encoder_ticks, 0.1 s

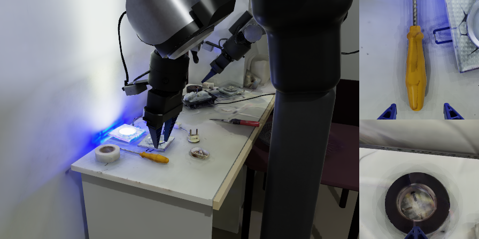R joints 17 -51 1 -111 -43 35 -85, 355 -387 52, 70 10 -70, 13 -99 0, 0. L joints -37 70 -60 -133 45 73 22, 256 207 61, 20 -6 -98, -14 -99 3, 41. Camera -98 907 444, 37 -85 -38, -92 -40 0
2237,1470,2063,784,1559,2446,1086,0,1631,2839,1363,538,2557,2880,2304,41

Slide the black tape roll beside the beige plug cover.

2228,1472,2066,789,1560,2449,1087,0,1631,2839,1363,538,2557,2880,2304,42
